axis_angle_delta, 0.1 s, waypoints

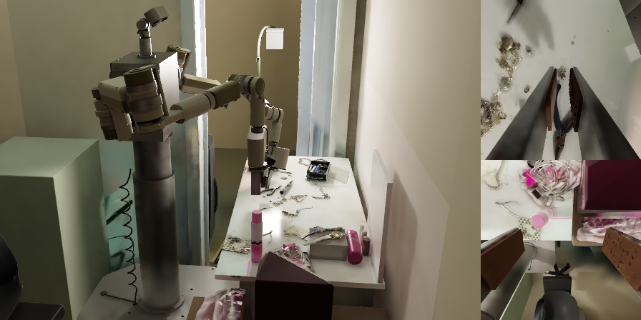R 423 -359 293, 1 0 -100, 0 -100 0, 83. L 417 210 52, -15 -30 -94, -89 45 0, 12. Camera 523 -1775 890, -10 93 -34, 99 11 0

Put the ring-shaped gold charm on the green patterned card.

right position: 0.0 0.1 0.0; rotation: 0.01 -0.80 0.60 0.4; gripper: 8.4
left position: -0.3 -0.8 -2.7; rotation: -0.93 0.31 -0.22 0.8; gripper: 2.3
